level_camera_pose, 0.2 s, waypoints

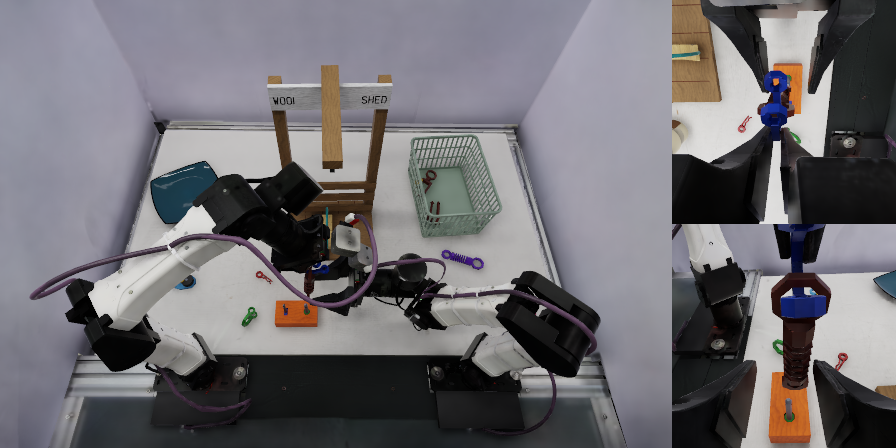R -32 774 305, -100 -6 0, 0 3 100, 46. L -53 686 314, 47 88 1, 2 0 -100, 6. Camera 956, 1 86 51, 100 -1 0
R492693326400494500500503600046 L487671329547588501502500400006

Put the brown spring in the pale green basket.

R490692329400492502502500600046 L487671329547588501502500400000
